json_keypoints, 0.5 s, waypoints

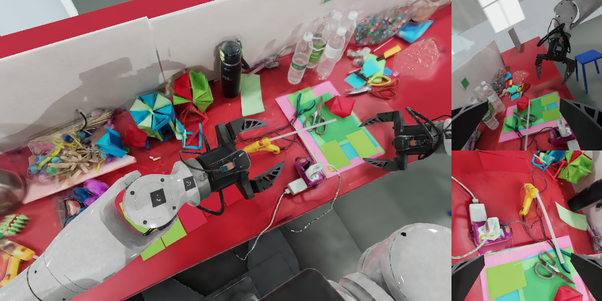R 231 -505 236, 57 39 -72, 82 -29 49, 89. L 287 -191 413, 5 -97 -25, -92 5 -40, 89. Camera 114 7 892, 39 -21 -90, -48 -88 0
{"right": {"points": [162.6, -552.4, 322.5, 186.1, -489.5, 209.2, 275.5, -521.0, 262.4]}, "left": {"points": [280.6, -74.9, 442.8, 237.2, -188.1, 391.3, 336.7, -193.8, 434.6]}}

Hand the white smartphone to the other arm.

{"right": {"points": [224.8, -445.0, 426.0, 209.3, -338.5, 349.8, 313.4, -369.3, 364.2]}, "left": {"points": [280.4, -74.9, 442.9, 236.7, -188.1, 391.4, 336.9, -193.8, 434.9]}}
